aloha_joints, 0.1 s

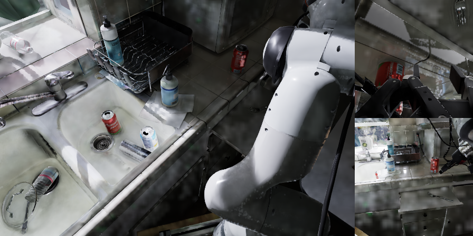R joints -33 29 -14 -88 41 95 -130, 543 -326 77, 20 59 -78, -95 31 0, 47. Camera -131 215 709, 62 -13 -77, -22 -98 -1
[-0.571, 0.512, -0.252, -1.533, 0.708, 1.653, -2.271, 0.54]

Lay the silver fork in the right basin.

[-0.437, 0.407, -0.293, -1.710, 0.450, 1.884, -2.330, 0.51]
